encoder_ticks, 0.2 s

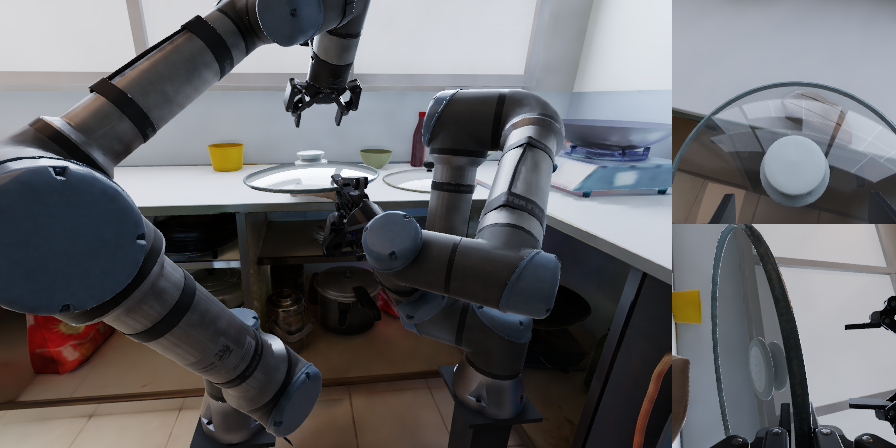R joints 54 -80 -123 -197 40 123, 127 54 773, 85 33 41, -38 -15 91, 12. L joints -136 -58 -89 -101 124 -54, 203 90 882, 62 16 -76, 25 -97 0, 88. Camera -554 122 935, 93 -9 -35, -10 -100 0
2661,1139,647,-196,2501,3446,12,499,1394,1036,894,3462,1430,88

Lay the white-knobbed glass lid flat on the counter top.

2652,1139,644,-205,2492,3457,0,499,1394,1036,894,3462,1430,88
